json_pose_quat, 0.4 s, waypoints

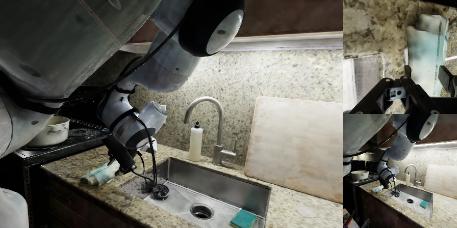R 455 233 61, -1 60 -80, -2 80 60, 45. Camera -65 -314 431, 86 49 -18, 50 -86 6
{"arm": {"position": [0.455, 0.233, 0.061], "rotation": [0.001, -0.010, 0.948, 0.317], "gripper": 0.045}}

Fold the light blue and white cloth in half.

{"arm": {"position": [0.452, 0.223, 0.146], "rotation": [0.000, -0.007, 0.977, 0.212], "gripper": 0.060}}
